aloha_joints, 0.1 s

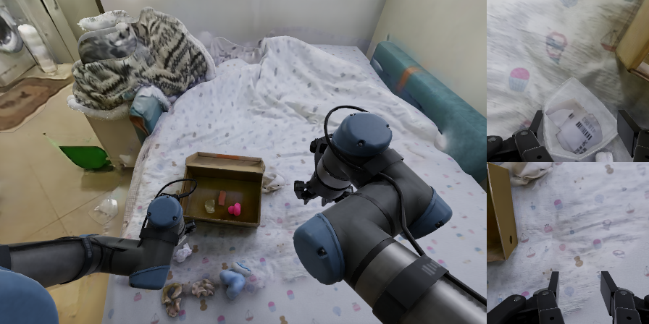R joints -60 -69 -124 -64 81 36, 418 -259 466, 26 -3 -97, -13 -99 0, 41. L joints -98 -102 -138 -15 102 -30, 428 165 242, 27 17 -95, 40 -92 -6, 68. Camera 67 -63 987, 69 -1 -72, -1 -100 0
[-1.703, -1.788, -2.417, -0.258, 1.778, -0.519, 0.78, -1.048, -1.211, -2.170, -1.120, 1.414, 0.630, 0.47]

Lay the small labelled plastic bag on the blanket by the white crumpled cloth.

[-1.703, -1.799, -2.421, -0.244, 1.778, -0.518, 0.95, -1.048, -1.211, -2.170, -1.120, 1.414, 0.630, 0.47]
